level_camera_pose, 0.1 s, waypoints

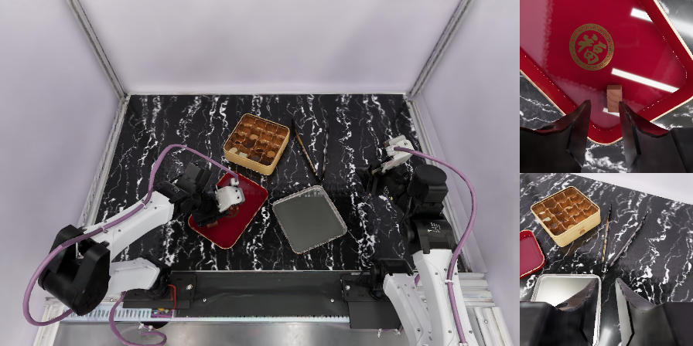R 263 691 432, -41 25 88, 91 0 42, 22. L -145 883 390, 43 87 24, 30 11 -95, 32. Camera 938, 0 86 52, 100 0 0
R566673358459525588591500542022 L464721347543587524530511405032

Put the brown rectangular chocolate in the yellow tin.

R566673358459524588590499543022 L465723348540590519528507404031
